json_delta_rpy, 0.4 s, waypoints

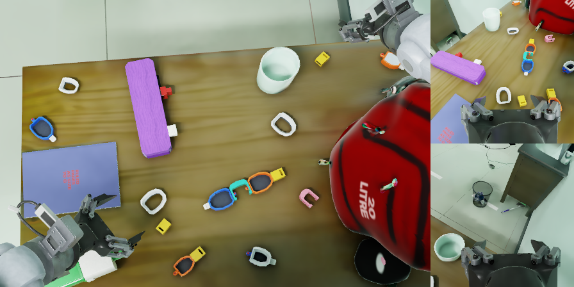R 653 -286 257, 66 7 -75, 41 -87 29, 90. L 313 195 135, 40 -52 -75, -82 -58 -3, 90. Camera 121 43 1229, 28 -2 -96, -9 -100 0

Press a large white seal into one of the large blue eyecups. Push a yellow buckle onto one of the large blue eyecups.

{"right": {"position": {"x": -30.0, "y": 71.0, "z": -5.0}, "rotation": {"roll": -28.1, "pitch": -9.6, "yaw": 24.8}, "grip": 0.65}, "left": {"position": {"x": -27.9, "y": -30.9, "z": -81.6}, "rotation": {"roll": -8.7, "pitch": -4.1, "yaw": 9.7}, "grip": 0.55}}
